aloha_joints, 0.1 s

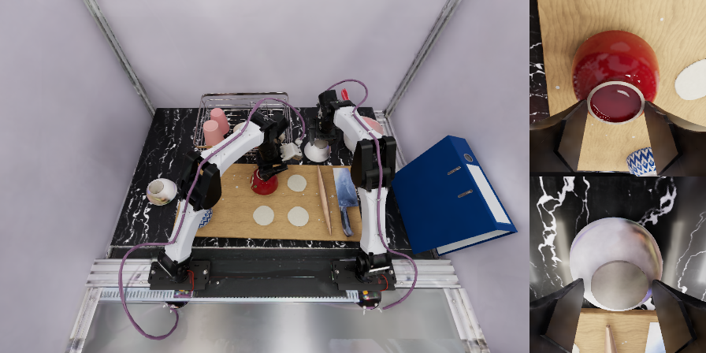R joints 11 136 119 -52 4 9, 514 -216 63, 38 1 -92, 1 -100 0, 71. L joints -39 132 123 -75 11 40, 344 18 98, -3 -21 -98, -98 -18 7, 60. Camera -121 11 854, 51 1 -86, 0 -100 -1
[-0.680, 2.305, 2.144, -1.301, 0.189, 0.693, 0.69, 0.184, 2.374, 2.081, -0.902, 0.065, 0.156, 0.81]

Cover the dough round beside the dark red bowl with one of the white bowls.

[-0.687, 2.280, 2.138, -1.265, 0.168, 0.680, 0.50, 0.184, 2.355, 2.064, -0.889, 0.070, 0.156, 0.80]
